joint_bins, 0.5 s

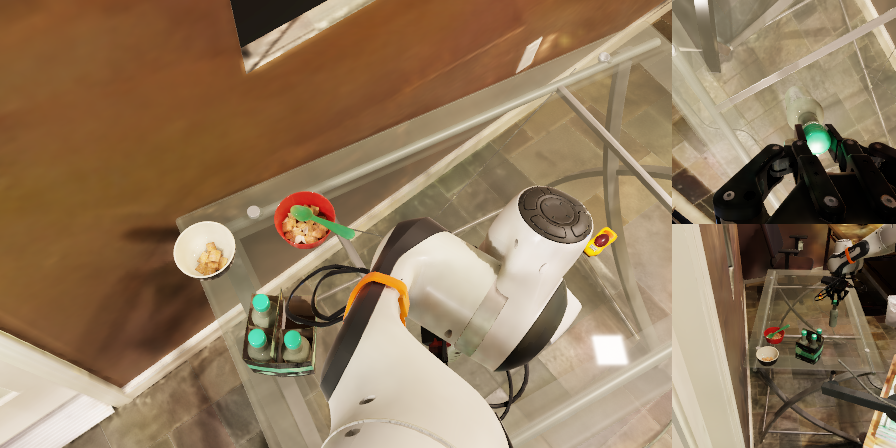R joints -17 12 -15 -118 4 128 56, 497 -294 184, -2 3 -100, 100 2 -2, 26. Camera 266 -104 958, 45 1 -89, 2 -100 -1

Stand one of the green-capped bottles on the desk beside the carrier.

127 134 128 127 130 134 126 1
